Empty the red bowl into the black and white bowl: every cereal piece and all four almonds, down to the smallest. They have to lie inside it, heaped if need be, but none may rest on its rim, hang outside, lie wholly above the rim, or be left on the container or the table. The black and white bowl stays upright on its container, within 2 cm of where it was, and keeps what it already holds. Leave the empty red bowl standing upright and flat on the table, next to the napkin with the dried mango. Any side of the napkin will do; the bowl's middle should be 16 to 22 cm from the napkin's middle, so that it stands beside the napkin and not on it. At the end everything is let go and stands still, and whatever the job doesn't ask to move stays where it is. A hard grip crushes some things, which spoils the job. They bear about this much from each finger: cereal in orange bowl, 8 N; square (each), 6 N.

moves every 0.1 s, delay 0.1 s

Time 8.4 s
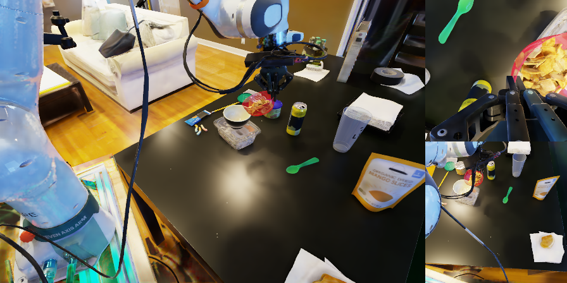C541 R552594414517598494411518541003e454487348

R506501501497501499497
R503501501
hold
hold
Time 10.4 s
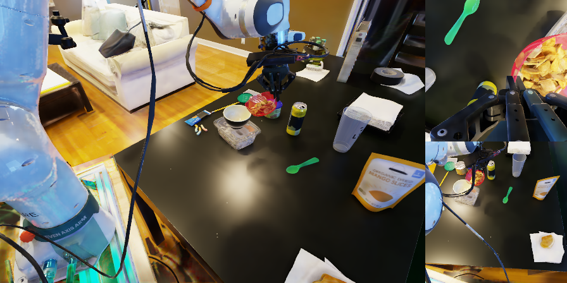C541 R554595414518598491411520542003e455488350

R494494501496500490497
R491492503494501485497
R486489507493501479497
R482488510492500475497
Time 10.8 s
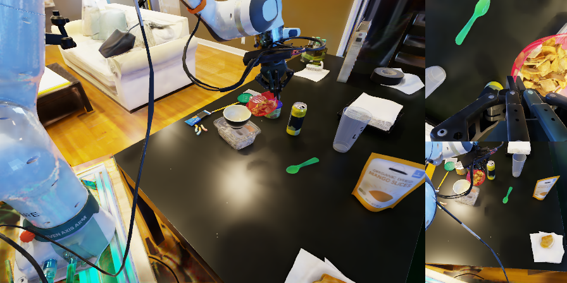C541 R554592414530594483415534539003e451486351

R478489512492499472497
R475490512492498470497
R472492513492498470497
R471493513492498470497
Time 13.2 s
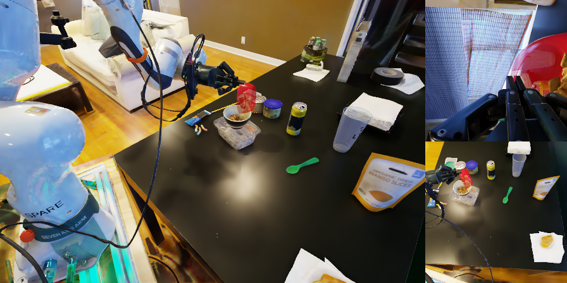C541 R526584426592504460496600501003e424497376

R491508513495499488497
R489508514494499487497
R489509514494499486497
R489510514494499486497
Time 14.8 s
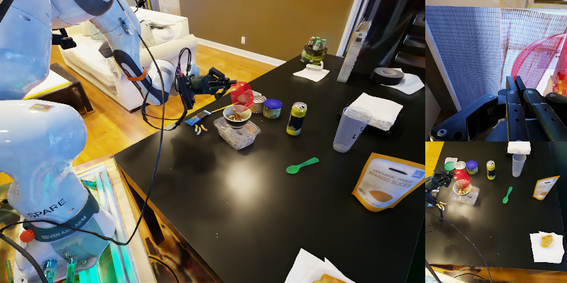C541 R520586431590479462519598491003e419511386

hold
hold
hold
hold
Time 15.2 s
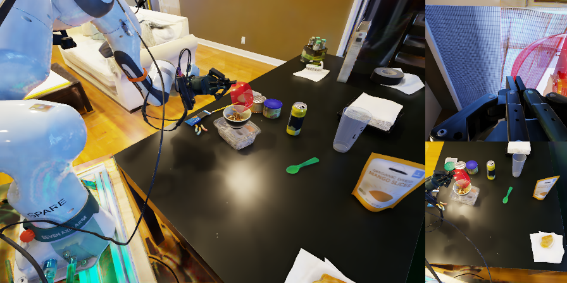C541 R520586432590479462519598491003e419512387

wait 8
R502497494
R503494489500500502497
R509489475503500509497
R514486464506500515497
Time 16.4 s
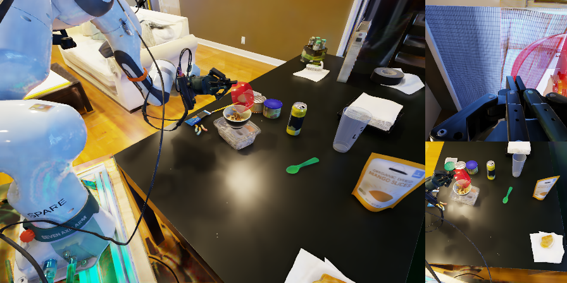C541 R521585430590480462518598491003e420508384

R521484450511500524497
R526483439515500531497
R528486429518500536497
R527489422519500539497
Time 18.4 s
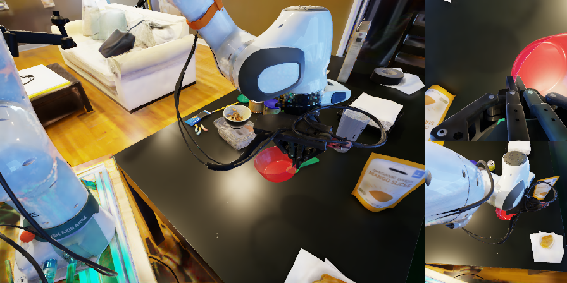C541 R551604339510599500420508560003e447476326

R522567450519505527497
R522576458514504520497
R521581469510502514497
R517575486507501509497
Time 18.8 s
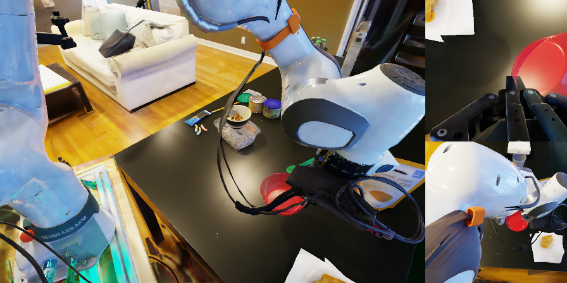C541 R555621319490599513424484563003e464487326

R513566498505500506497
R510550507505500504497
R510538510504500502497
R510527510504501500497
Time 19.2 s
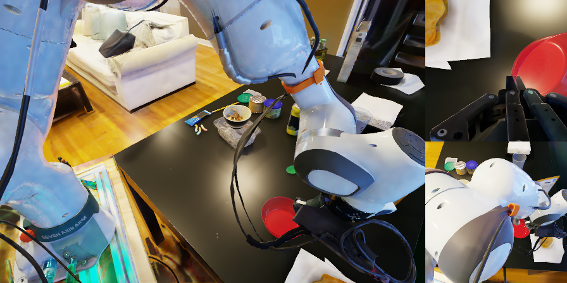C541 R556638316485598515425479562003e475497326

R508520509504501500497
R507514508504501500497
R506510508503501500497
R505508508503502500497
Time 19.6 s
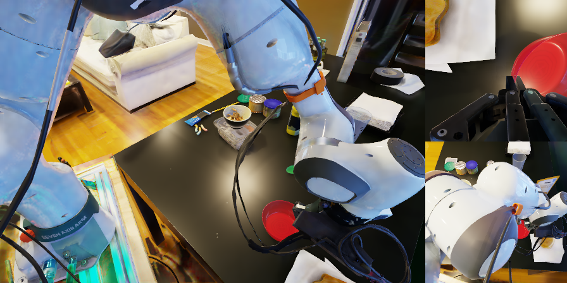C541 R557641316486598515424479562003e478499326

R504508508503502501497
R504508508503502501497
R504508509503502501497
R503507507503501501497
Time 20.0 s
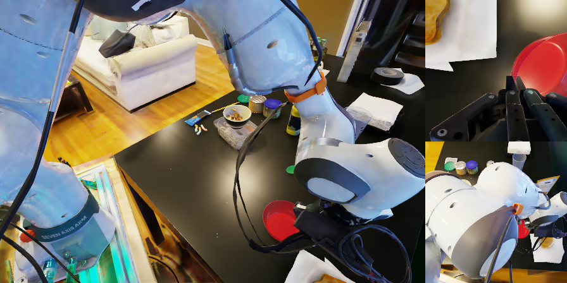C541 R558641317486598516425479562003e478500326

R501506505
R500503502
R500502502
R499502502501500501524
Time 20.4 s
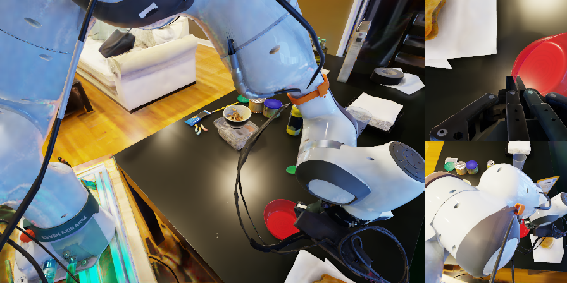C541 R558642318486597518425478563003e479501326

R499502502501500501524
R499502501500500500522
R499500500500500500512
R499497499
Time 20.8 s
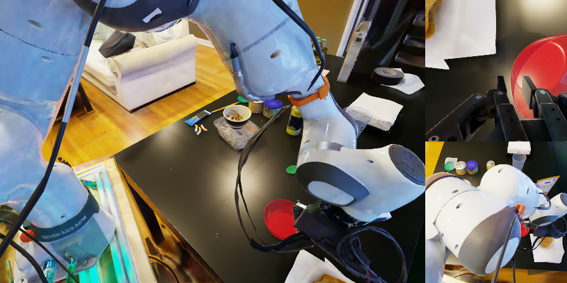C541 R558644319485597518425477562027e480502326

R500496499
R500496499
R499496499
R499497499
R498497499
R498497499
R498497500
R499491499
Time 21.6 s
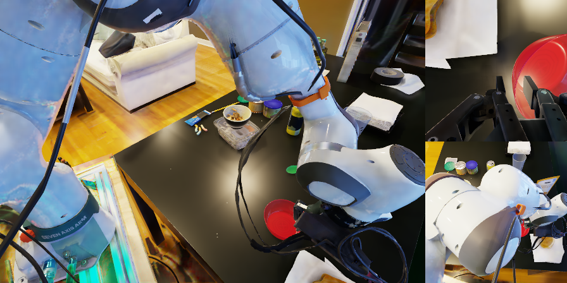C541 R559643319486597518425477563027e479502326

R499485497
R500465495
R501446492
R500434492
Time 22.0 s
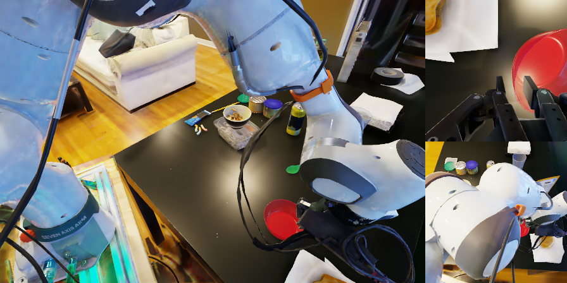C541 R561637318487597520425477562027e477498325

R498430492
R496443495497500502500
R494459497497500502500
R493480498496501503500
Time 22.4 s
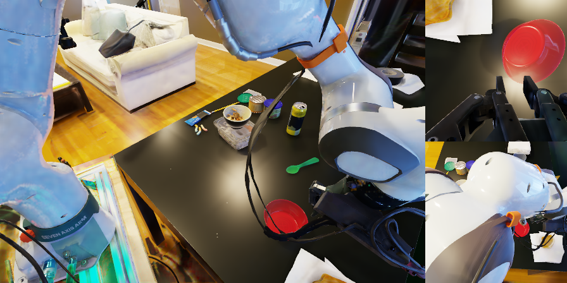C541 R562617317488597522424477561027e471491322

R492495498496501503500
R492504497495501503500
R493506497495501503500
R494505497495501503500
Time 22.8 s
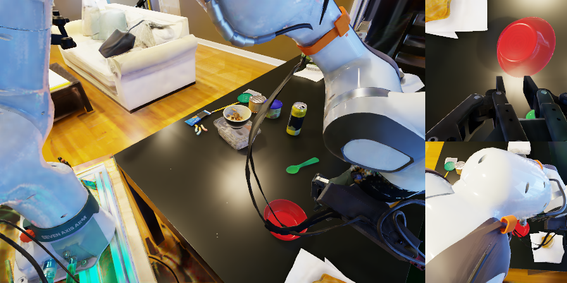C541 R561614317487597522424476561027e469489322

R496504497495501502500
R497503498496500502500
R499502498
R500501498
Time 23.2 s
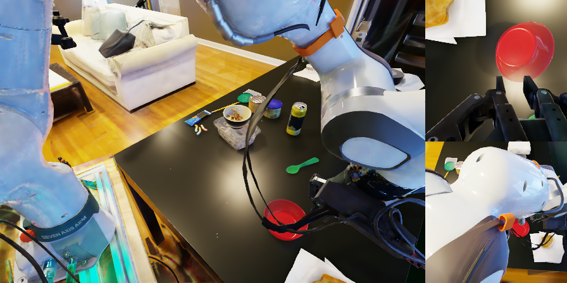C541 R560615317486597518425477562027e468489322

R501501498
R501501498
hold
hold
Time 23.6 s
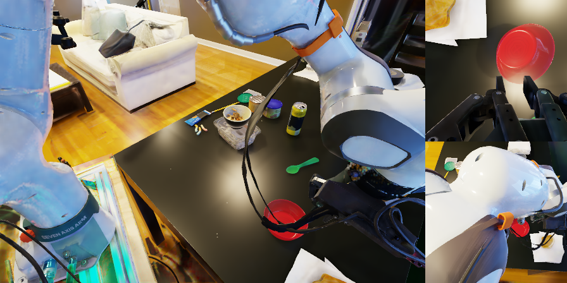C541 R560615316485597518425477563027e469489323

hold
hold
hold
R502500501
R502500501
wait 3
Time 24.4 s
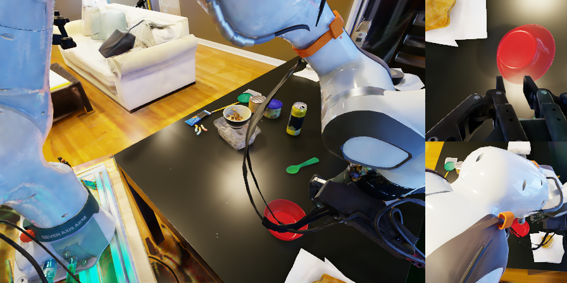C541 R560615316485597518425477562027e469489323

hold
hold
hold
hold
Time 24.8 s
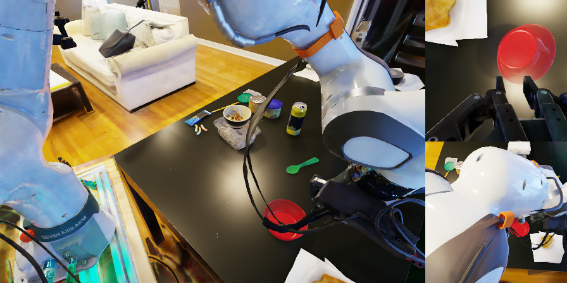C541 R560616316485597518425477562027e469489323

hold
hold
hold
hold
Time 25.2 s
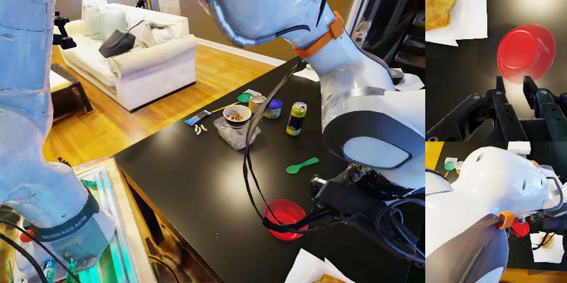C541 R560616316485597518425477562027e469489323

hold
hold
hold
hold
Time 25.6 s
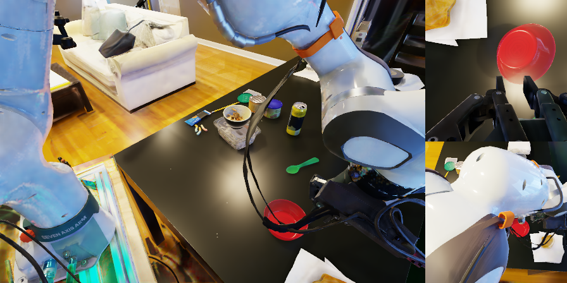C541 R560616316485597518425477562027e469489323

done
